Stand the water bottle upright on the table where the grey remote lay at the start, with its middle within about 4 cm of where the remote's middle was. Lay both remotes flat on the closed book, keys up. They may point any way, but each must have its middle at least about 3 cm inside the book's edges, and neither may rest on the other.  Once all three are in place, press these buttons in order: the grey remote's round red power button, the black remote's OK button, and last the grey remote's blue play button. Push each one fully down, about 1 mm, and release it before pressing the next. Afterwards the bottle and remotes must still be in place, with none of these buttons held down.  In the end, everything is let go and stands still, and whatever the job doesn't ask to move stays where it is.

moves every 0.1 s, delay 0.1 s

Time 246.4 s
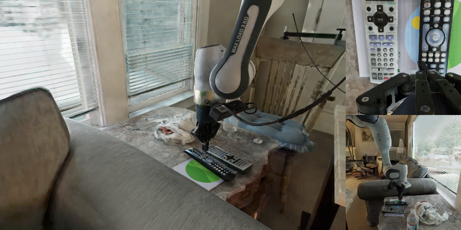C524 R531611414504600495424500436000e587450399

R507488474501503501500
R506493483501503501500
R506497490501503501500
R505499493501503501500
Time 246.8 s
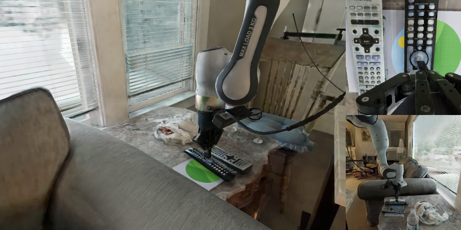C524 R532612408504600495424500435000e586449395

R504499496501503501500
R503498496501503501500
R503499497501503501500
R502500497501503501500
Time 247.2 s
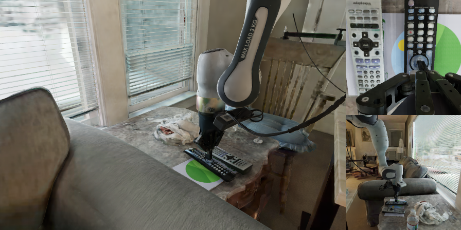C524 R533613407504600495424500435000e586450395

R502501498501503501500
R501502498501503501500
R501503498501503501500
R501504498501503501500
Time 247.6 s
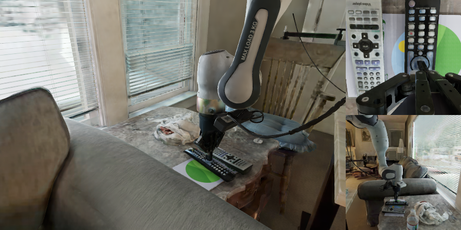C524 R533613407504600496424500435000e586450395

R501506498501503501500
R501508498501503501500
R501508498501503501500
R501508498501503501500
R501508498501503501500
R501508498501503500500
R502508498501503500500
R502508498501503500500
R502508498501503500500
R502508498501503500500
R502498498501503500500
R502488499501503500500
R513484508501503500500
R524480517501503500500
R527479519501503500500
R534480525
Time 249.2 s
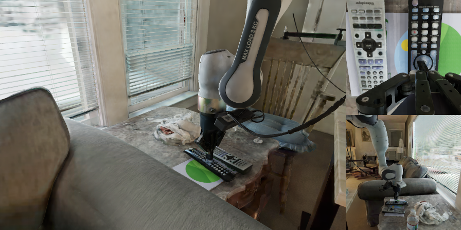C524 R536613410504600496423501437000e586449397

R538481528
R538483528
R536490525
R531495520
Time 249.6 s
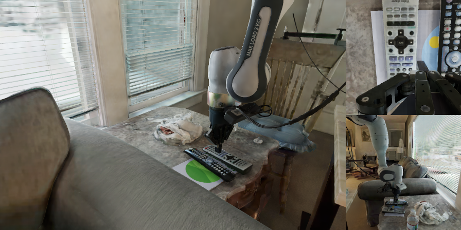C524 R545612419504600497422501438000e589447402

R525498513
R516502506
R509505502
R504506499
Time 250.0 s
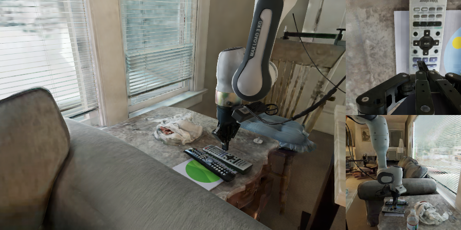C524 R550614423504600496422501438000e590447406

R502504499
hold
R500500502
R499500503
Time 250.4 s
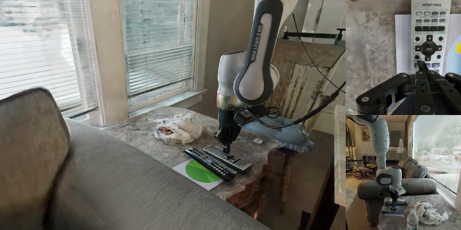C524 R551616422504600496422501438000e589449407

R500502503
R500504502
R500505502
R500506502
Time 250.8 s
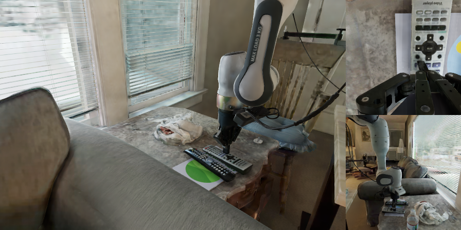C524 R551616422504600496422501438000e589449407

R500507502
R500509502
R500509502
R500509501
R500509501
R501509501
R501509501
R501509501
R501509501
R501509501
R501498501
R501487501
R501467501
R502447501
R504432500500500500540
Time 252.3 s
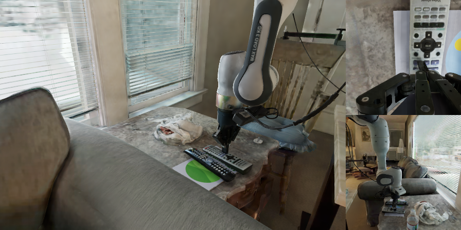C524 R549614423502600497422499438000e591446406

R508424498500500499540
R512429496500500498540
R514437495500500498540
R515452494500501498540
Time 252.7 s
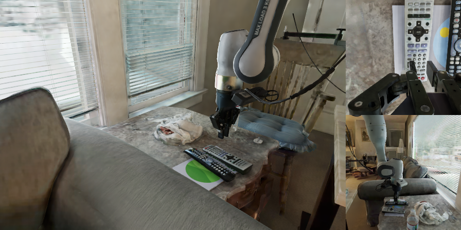C524 R547597424501600496422498437031e598435403

R515464494500501498540
R514476494500502497540
R513483494500502497538
R511487495500502498529
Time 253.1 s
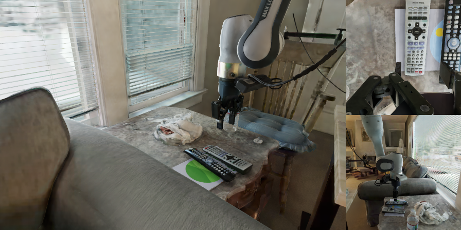C524 R549590424501600496423499437073e603429401

R510489495500502498519
R509489496500502498510
R509489496
R507489496
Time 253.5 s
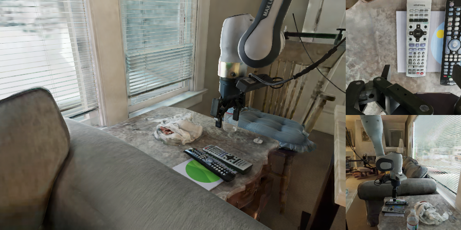C524 R550590423502600496422500437088e604428400

R505491496
R503494498
R501498500
hold
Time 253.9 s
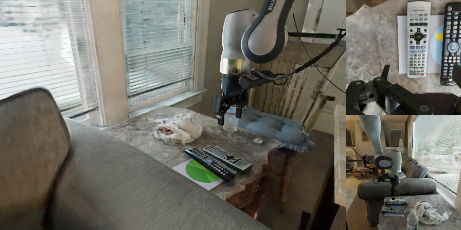C524 R551587422503600496421500438088e606427399

R499503501
R499503501
R499503501
R499503501
R499503501
R499503501
R499503501
R499503501
R498503501
R498502501
R497501501
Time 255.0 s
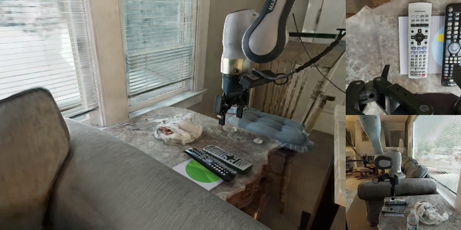C524 R552587422503600496421500438088e606426399

R497501501
R497500501
hold
hold
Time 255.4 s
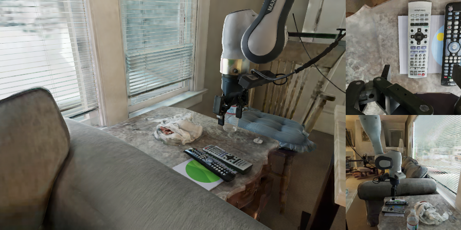C524 R551587422503600496421500438088e606427399

hold
hold
hold
hold
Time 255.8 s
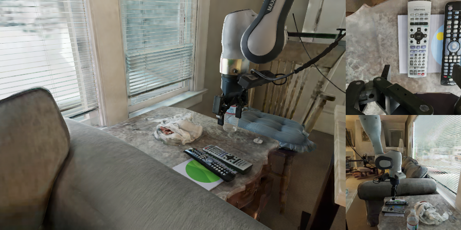C524 R551587423503600496421500438088e605427399

hold
hold
hold
hold
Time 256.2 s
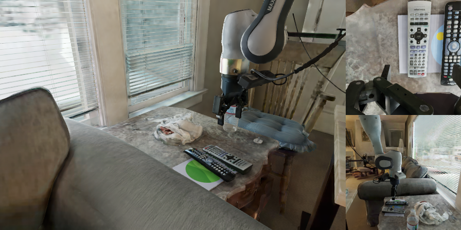C524 R551587423503600496421500438088e605427399

hold
hold
hold
hold
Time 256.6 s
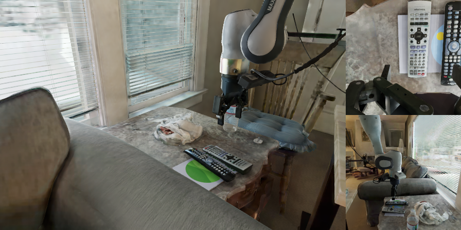C524 R551587423503600496421500438088e605427399

done
